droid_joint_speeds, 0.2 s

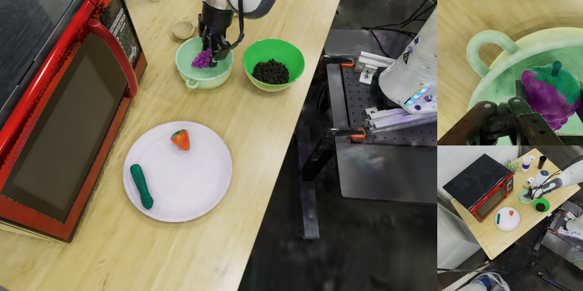R joints -3 16 1 -137 23 164 -55, 534 -26 33, 15 10 -98, -50 87 1, 44. Camera 464 547 637, 4 -45 -89, -100 -8 0

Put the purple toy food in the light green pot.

[-0.01, 0.00, 0.01, 0.02, -0.02, -0.05, 0.02, 0.95]
